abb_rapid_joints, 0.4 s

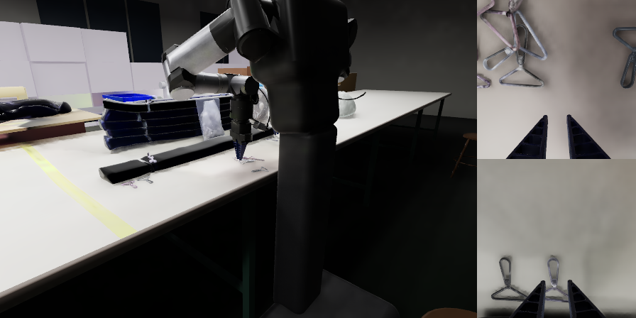R joints -21 -67 24 -100 -61 78 112, 331 -390 47, 0 -4 -100, -6 100 -4, 22. L joints -65 32 -82 -119 54 88 97, 200 44 42, 0 0 -100, -93 36 1, 21. Camera -503 790 372, 65 -69 -31, -73 -69 -1
T_ROB_R: MoveAbsJ [-20.7,-66.7,23.8,-99.6,-61.2,78.2,112.0], vmax, fine, tool0;
T_ROB_R: g_MoveTo 22.4;
T_ROB_L: MoveAbsJ [-64.7,32.4,-82.0,-119.1,54.3,88.2,97.4], vmax, fine, tool0;
T_ROB_L: g_MoveTo 20.7;

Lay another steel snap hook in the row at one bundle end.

T_ROB_R: MoveAbsJ [-21.3,-68.0,21.7,-102.4,-65.0,80.9,112.9], vmax, fine, tool0;
T_ROB_L: MoveAbsJ [-66.4,33.4,-79.8,-122.0,56.9,90.5,96.2], vmax, fine, tool0;
T_ROB_L: g_MoveTo 21.8;
